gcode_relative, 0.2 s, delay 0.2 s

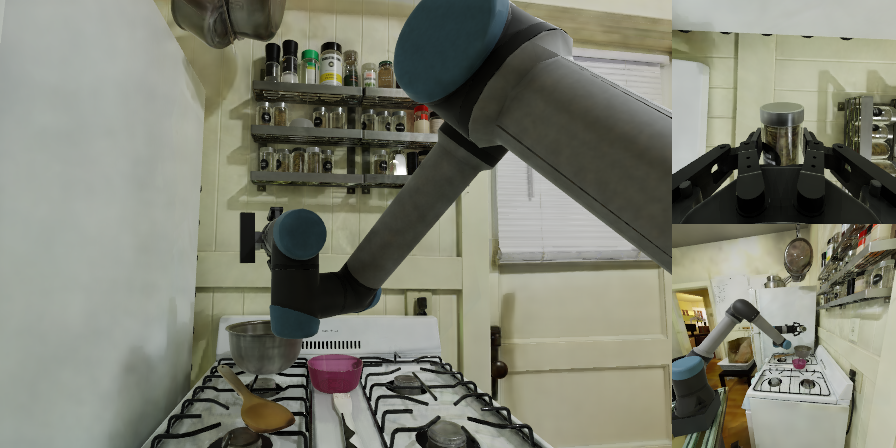R 711 340 308, 100 -5 0, 1 3 100, 41. Camera -61 502 277, 92 -38 9, -38 -92 1

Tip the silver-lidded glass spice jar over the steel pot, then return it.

G91 G1 X0.0 Y0.0 Z0.0 A0.0 B0.0 C0.0 S0.4
